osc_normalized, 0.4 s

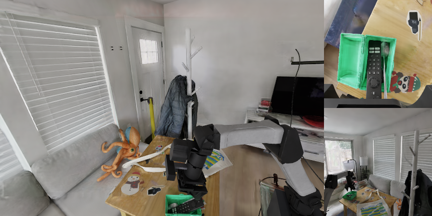R 374 219 128, 21 13 -97, 56 -83 1, 50. Camera 282 579 621, 49 -79 -36, -86 -51 -6

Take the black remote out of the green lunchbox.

[0.003, 0.000, 0.005, 0.000, 0.005, -0.005, -0.36]
